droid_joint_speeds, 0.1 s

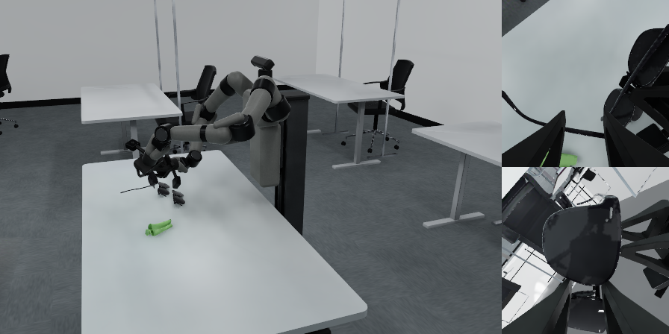R joints -39 40 -82 -100 -82 48 4, 536 -15 194, 88 48 4, -34 58 74, 29. L joints -55 42 -52 -94 63 47 -23, 566 58 215, 25 -62 -74, -76 -60 25, 36. Torso joints 619. Base. Camera 681 1758 840, -30 -89 -34, -95 32 0

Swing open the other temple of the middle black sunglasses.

[0.00, 0.00, 0.00, 0.00, 0.00, 0.00, 0.00, 0.73, -0.18, -0.09, -0.13, -0.15, -0.50, -0.19, -0.24, 0.60, 0.000, 0.000, 0.000, 0.00]
